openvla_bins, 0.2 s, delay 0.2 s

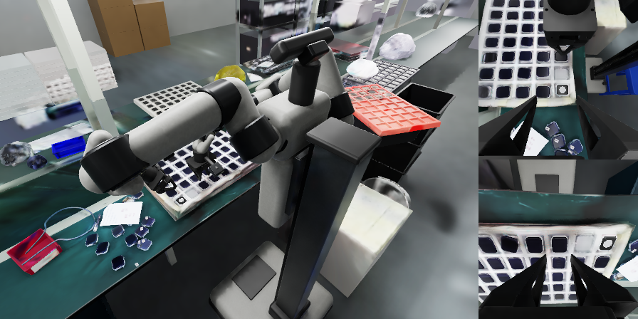R -143 64 984, 0 77 64, -72 45 -54, 41. L -255 81 888, 44 34 83, 68 48 -56, 67. Camera 791, 0 -77 -64

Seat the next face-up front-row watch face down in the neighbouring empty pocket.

128 131 132 128 128 128 115 127 123 124 143 138 118 193
